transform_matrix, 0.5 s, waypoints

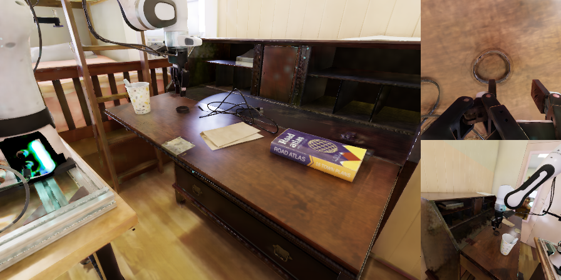R 491 3 57, -1 0 -100, 30 95 0, 41. Camera -31 -639 268, 65 60 -46, 68 -74 -1
matrix: -0.954 0.301 -0.007 0.491 0.301 0.954 -0.002 0.003 0.006 -0.004 -1.000 0.057; gripper: 0.041

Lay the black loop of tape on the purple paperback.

matrix: -0.956 0.295 -0.004 0.485 0.295 0.956 -0.001 0.005 0.003 -0.002 -1.000 0.000; gripper: 0.042
